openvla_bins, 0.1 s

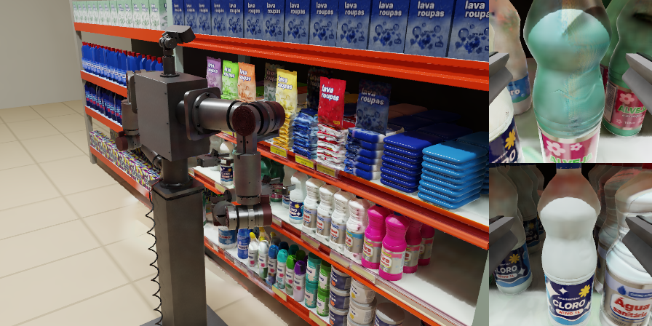R 177 83 1785, 78 -13 62, 63 28 -73, 78. L -50 -29 2158, 84 -11 54, 54 28 -79, 81. Camera 892, 0 -94 -34

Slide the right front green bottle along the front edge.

128 128 128 128 128 128 244 122 124 122 128 128 128 253
